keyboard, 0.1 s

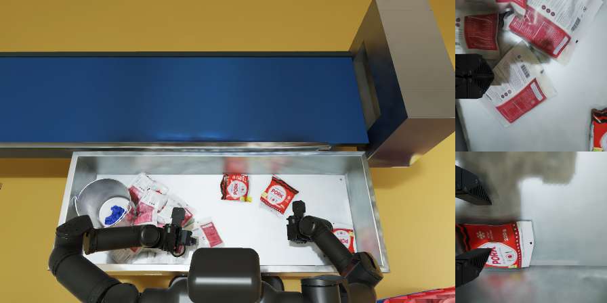R 407 1461 256, 59 81 -3, 81 -59 -2, 74. L -171 1430 235, 18 98 4, 98 -17 -13, 0. Camera 1510, -1 90 43, 100 1 0

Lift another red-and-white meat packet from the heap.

R> a8 r19 w1 j7 L> d2 f10 s1
